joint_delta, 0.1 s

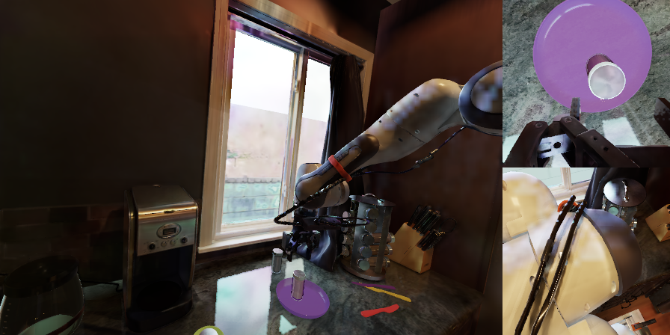R joints 12 8 -6 -129 2 138 15, 532 55 146, -2 2 -100, 20 98 2, 74. Camera 41 577 528, 86 -51 -10, -50 -86 8

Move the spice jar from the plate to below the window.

R506490497479478517537499
